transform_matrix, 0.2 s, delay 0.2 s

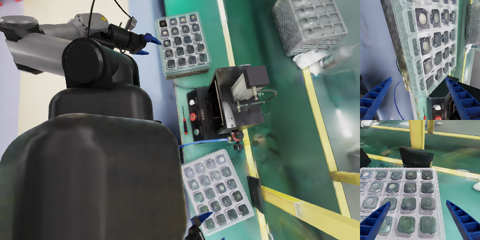R 249 -301 153, 78 26 -57, 30 -95 -2, 102. L 69 533 133, 72 7 -69, 69 -7 72, 102. Camera 142 3 923, 2 19 -98, 99 -12 0
right matrix: 0.546 0.299 0.782 0.249 0.153 -0.954 0.258 -0.301 0.824 -0.021 -0.567 0.153; gripper: 0.102
left matrix: -0.002 0.692 0.722 0.069 0.995 -0.074 0.073 0.533 0.103 0.719 -0.688 0.133; gripper: 0.102

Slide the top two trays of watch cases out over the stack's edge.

left matrix: -0.016 0.695 0.719 0.066 0.995 -0.059 0.079 0.534 0.097 0.717 -0.690 0.131; gripper: 0.101
